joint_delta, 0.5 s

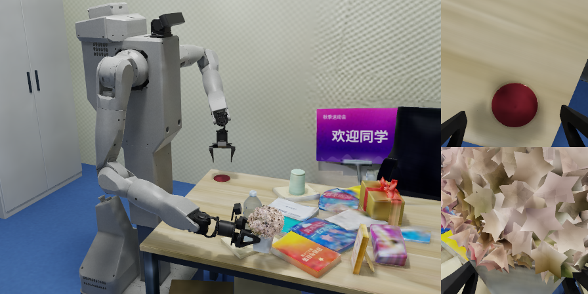R joints 5 -11 -9 82 -8 3 25, 627 -331 113, 96 25 -16, 25 -97 0, 75. L joints 35 85 -87 -127 32 37 14, 265 289 123, 10 -26 -96, -94 -35 -1, 89. Camera 972 -1649 948, -33 88 -34, 94 35 0

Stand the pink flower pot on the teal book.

R501500499502498511499493 L500500500500500500500501
